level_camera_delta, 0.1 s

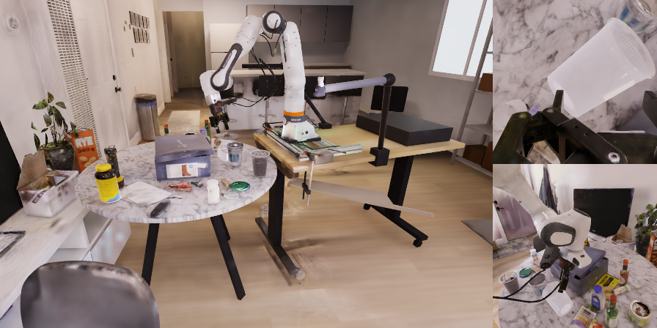R -136 480 1644, 28 94 -17, -53 1 -85, 84. Camera 635, 0 39 92, 100 0 0

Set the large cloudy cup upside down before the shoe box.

R492509504481520488501
